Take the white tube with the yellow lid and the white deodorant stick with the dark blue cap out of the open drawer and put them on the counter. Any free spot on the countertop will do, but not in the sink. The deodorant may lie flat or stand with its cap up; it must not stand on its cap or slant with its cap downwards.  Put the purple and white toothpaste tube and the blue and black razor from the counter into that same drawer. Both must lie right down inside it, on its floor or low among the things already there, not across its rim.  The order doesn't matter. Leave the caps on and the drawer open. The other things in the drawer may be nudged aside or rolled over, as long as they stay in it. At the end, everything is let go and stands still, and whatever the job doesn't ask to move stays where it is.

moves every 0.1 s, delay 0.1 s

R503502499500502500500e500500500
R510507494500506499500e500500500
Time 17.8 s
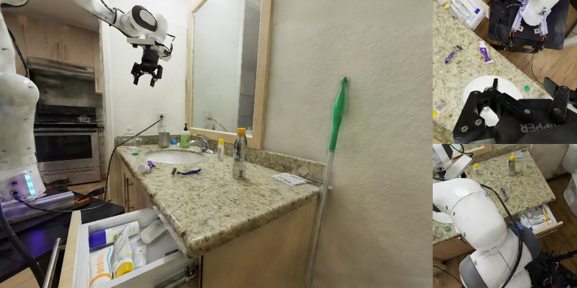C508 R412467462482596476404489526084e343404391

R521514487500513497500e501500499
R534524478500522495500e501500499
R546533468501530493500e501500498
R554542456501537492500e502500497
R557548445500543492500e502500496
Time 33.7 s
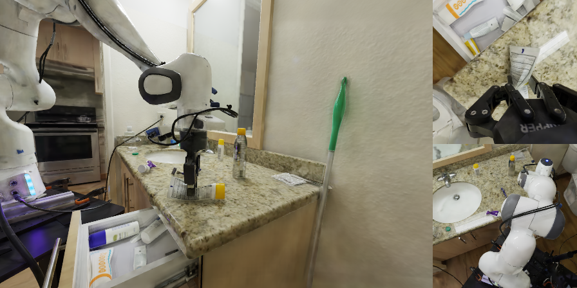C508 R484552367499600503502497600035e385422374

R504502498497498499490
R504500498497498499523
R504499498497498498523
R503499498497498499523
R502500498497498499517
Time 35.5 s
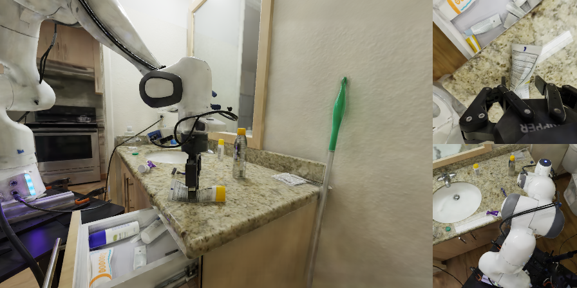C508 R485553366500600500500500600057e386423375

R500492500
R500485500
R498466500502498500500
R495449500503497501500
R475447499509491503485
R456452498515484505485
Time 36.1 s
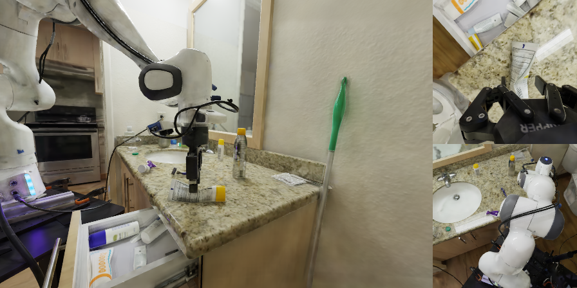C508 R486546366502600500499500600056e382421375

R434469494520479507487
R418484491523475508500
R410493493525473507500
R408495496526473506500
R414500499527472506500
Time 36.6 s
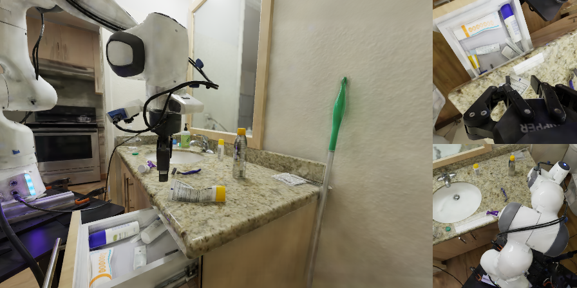C508 R463539361489597522477476594042e371414373

R421505502528470506500
R440518505523477504500
R457531506517484502500
R476544509512490501500
R488552510510492500500
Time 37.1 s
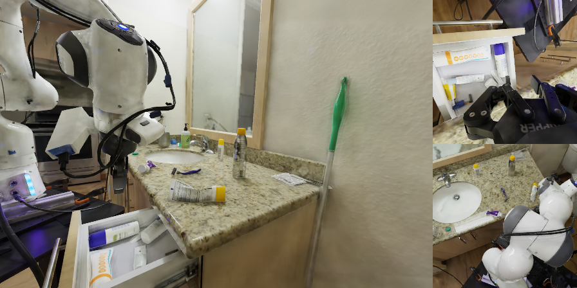C508 R437546358473588539458452577042e368414368

R498556508508494499500
R502558505507494499500
R504547503506495499500
R506536501505495498500
R509519498504496498500
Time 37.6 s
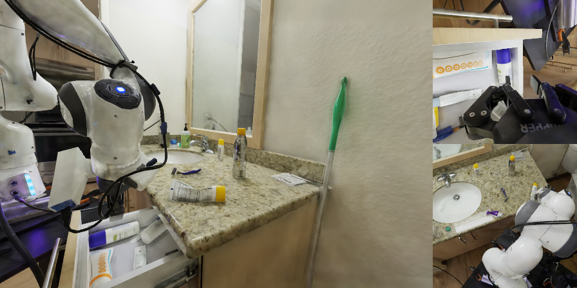C508 R432566361468585543456447572042e377421361

R511507497503496497500
R511500496503497497500
R510498497503497497500
R509498498503497498500
R507498498503497498500
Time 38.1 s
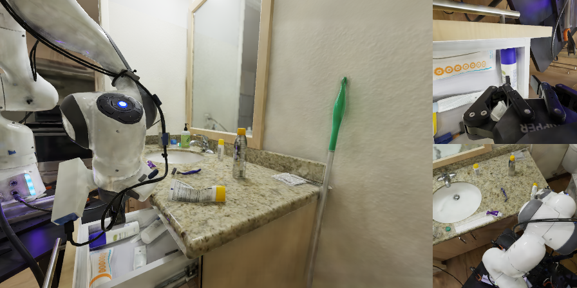C508 R433570361468584544455446571042e380424359

R506499499503498498500
R503499500
hold
R500498502
R499498502
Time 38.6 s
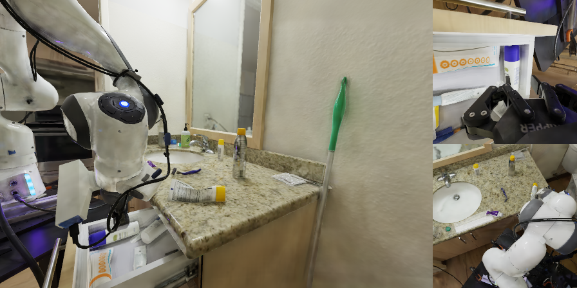C508 R435570360469584544451446569042e380424359

R500498502
R500498502
R500498502
R500499502
hold
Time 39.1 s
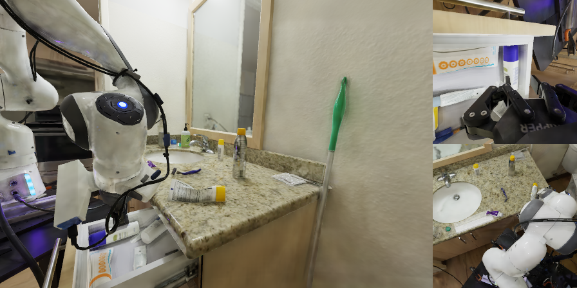C508 R435570360469584545452445569042e380425358

hold
R499505501
R499510501
R498517501
R499523501
R500524500
R502523498
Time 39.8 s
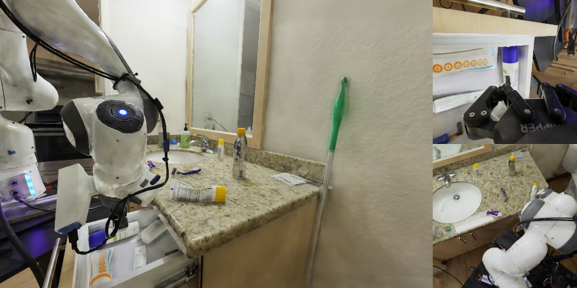C508 R433573362468583546453444568042e382426357

R502520498
R502518499497500498500
R501515500497499498500
R499514502497499498500
R499515503497499499500
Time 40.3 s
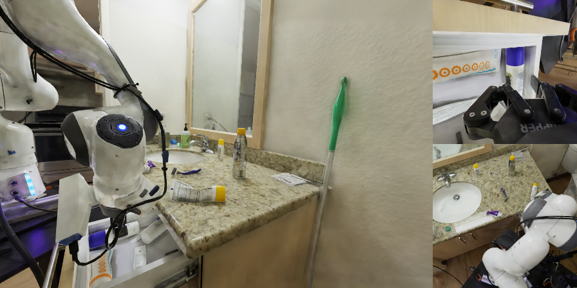C508 R433578363468582547453443568042e384429356

R498516503497499499500
R499516501497499498500
R498516501497499499500
R498515501497499499500
R498515501497499499500
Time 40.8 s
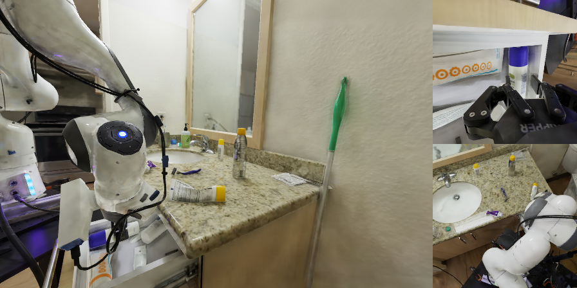C508 R433581363468582547453443568042e385430355

R498515501
R498515501
R497514501
R497513501
R497512501
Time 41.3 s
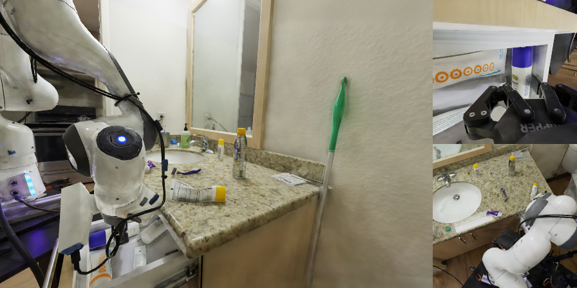C508 R433583363469583547453444568042e386431354

R497512501
R497512501498499500460
R497512501498499500460
R497512500497499500460
R498513499497499499464
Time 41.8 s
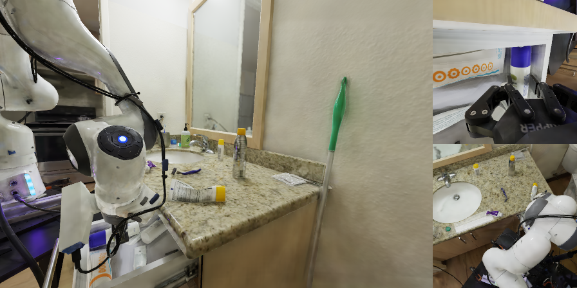C508 R433583364468582547453443568036e386431354

R498513499497499499464
R498513499497499499464
R498513499497499499490
R498513499497499499490
R498513499497499499490
R498513499497499499490
R499508499497499499490
R500502498497499499490
R501493497497499499490
R503483497497499499490
R504473495497499499490
R503464495
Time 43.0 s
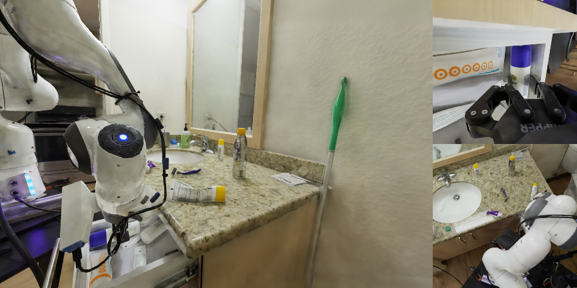C508 R433581364469583547452444568035e385430355

R503447493
R502434492
R502427492
R502426492497501501490
R500440494497502501490
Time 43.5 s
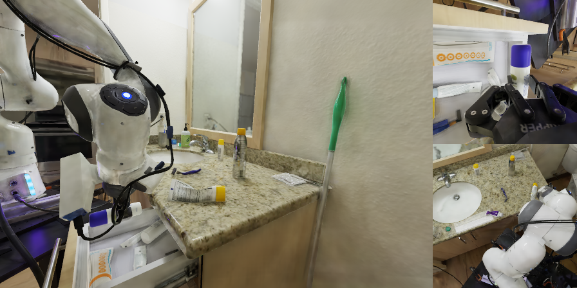C508 R436563361468583546450444566035e378422360

R499456496497502501490
R497476499498503501490
R497489501498503502490
R497496501498503502490
R497498501498503502490
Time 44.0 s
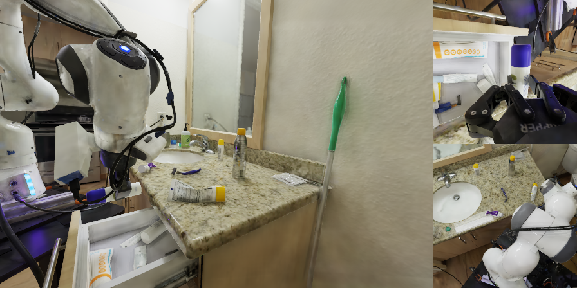C508 R437550360469584545449445567035e372417364

R497498501498503502490
R497498501498503502490
R497498501
R497498501
R497498500
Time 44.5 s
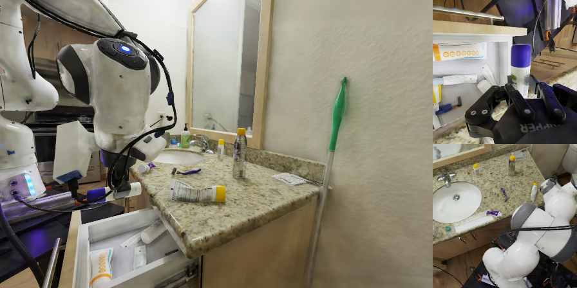C508 R437550360469583545452445568035e372417364

R497498500
R497499499
R498499499
hold
hold
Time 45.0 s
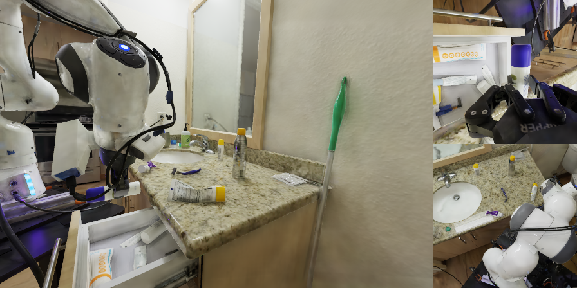C508 R436549360469584545453445569035e371416365

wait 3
R503496502498499499490
R506491504497499498490
R516480514493499495490
R525471523490500493490
R538474537483500488490
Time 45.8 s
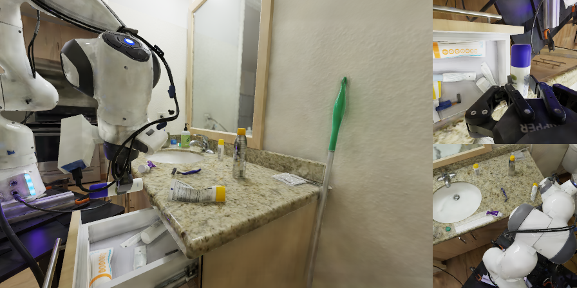C508 R438546362470585543451447570035e369415367

R548481547477500484490
R553490555474500482490
R555496558474500482490
R552502553477500483490
R550506546480500484490
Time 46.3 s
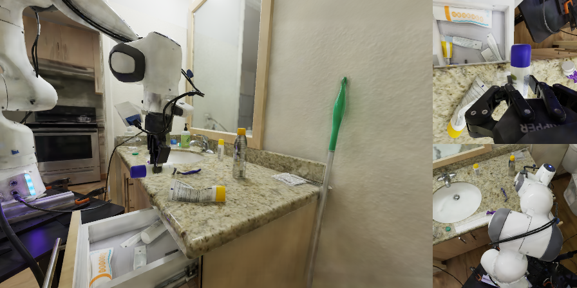C508 R456539381486598516443479580035e365410379

R536520528486501488490
R525533515492501491490
R516536505497501495490
R511534500499501497490
R510526499
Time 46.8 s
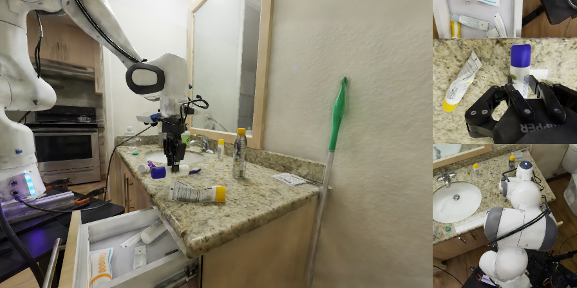C508 R465545391498600500442499581035e368411382

R510520500
R510514502
R510510502
R509507503500501498520
R509506502500501498520
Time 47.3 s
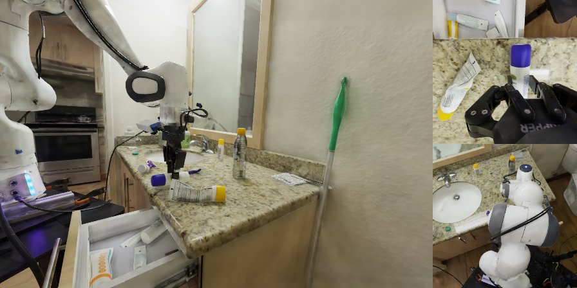C508 R465549390498600500442499581035e372413381

R509506502500500498520
R508506502500500498515
R506505501501500499506
R504503501
R503501500
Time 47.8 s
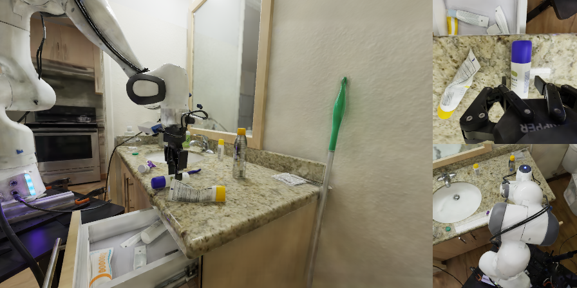C508 R467551390500600500442500582056e373414381

R503500500
hold
hold
hold
hold
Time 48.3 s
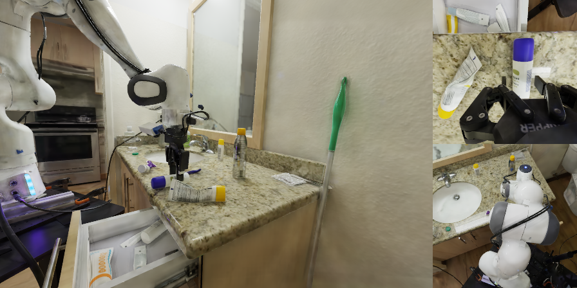C508 R468551390500600500443500582056e374414381

hold
hold
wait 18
R499492500
R499484500
R501464505
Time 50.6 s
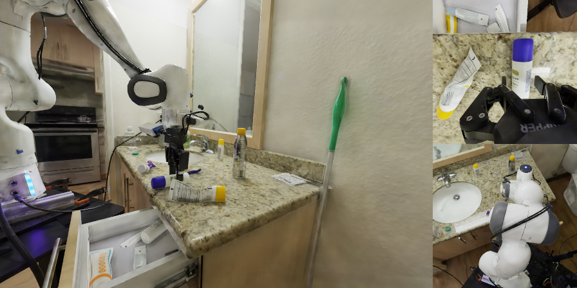C508 R467551391500600501442499582056e373414381

R502445510
R507451534499498499484
R510464556498496499484
R511484569499496499486
R513498574499497500500
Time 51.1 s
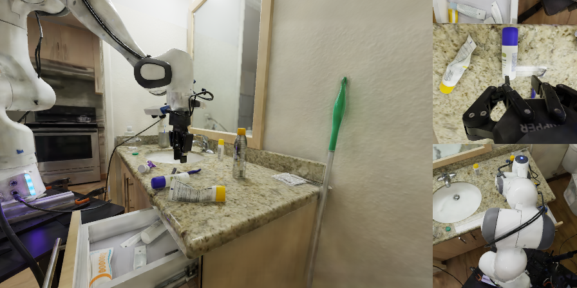C508 R469537401500600501439499579042e368411385

R512505556
R513507538
R513507517
R511505505498502500500
R509503499498502500500
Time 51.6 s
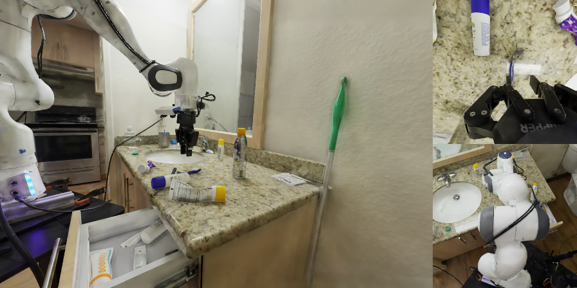C508 R471537421500600502436498577039e372413388

R508501498498502500500
R507501498498502499500
R506501498498502499500
R505501498498502499500
R503501499
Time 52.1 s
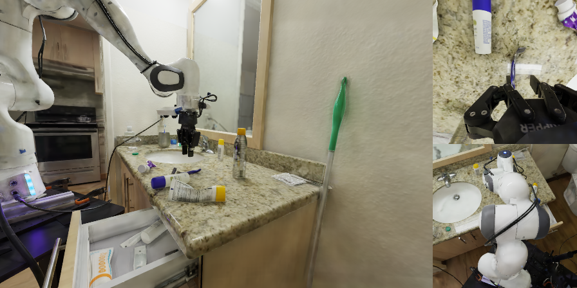C508 R472537420500600501436499577039e373413388

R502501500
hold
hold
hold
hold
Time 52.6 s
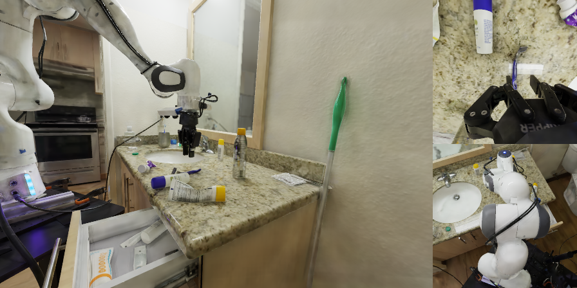C508 R473538420500600500437500578039e374414388

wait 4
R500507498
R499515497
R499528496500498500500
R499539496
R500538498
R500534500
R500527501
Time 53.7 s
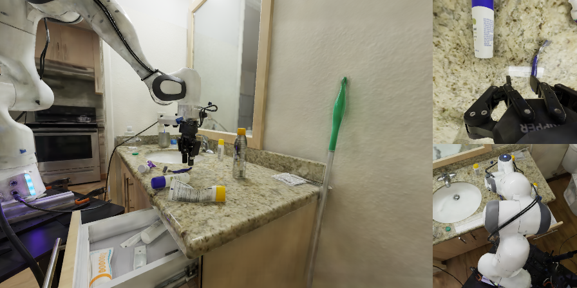C508 R472547418498600499436500577039e379417387

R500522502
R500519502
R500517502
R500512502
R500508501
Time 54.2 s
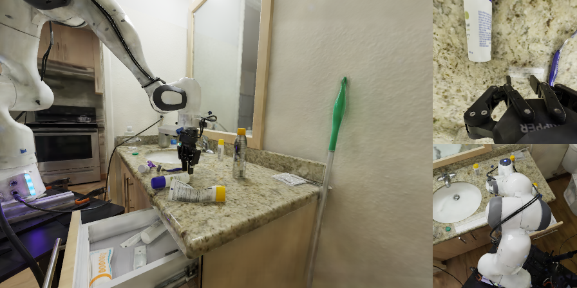C508 R472555418498600499436499577039e383420386

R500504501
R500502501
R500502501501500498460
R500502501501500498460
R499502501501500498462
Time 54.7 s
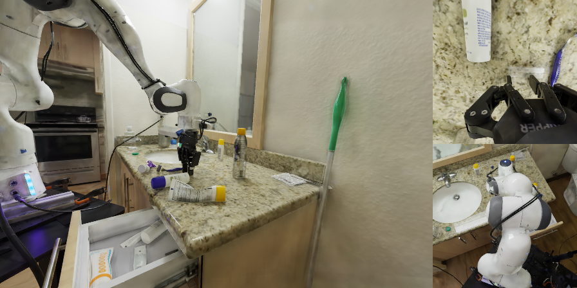C508 R473556419499600499436499577033e384420386

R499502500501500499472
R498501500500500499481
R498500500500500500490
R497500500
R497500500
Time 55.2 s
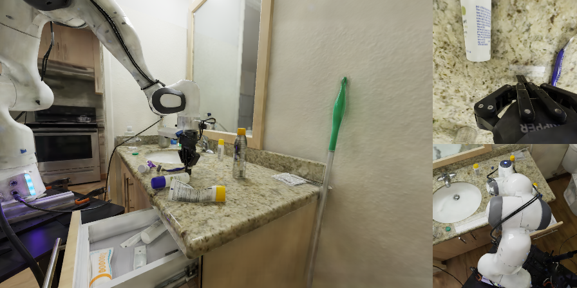C508 R473556419500600500436500577000e384420386

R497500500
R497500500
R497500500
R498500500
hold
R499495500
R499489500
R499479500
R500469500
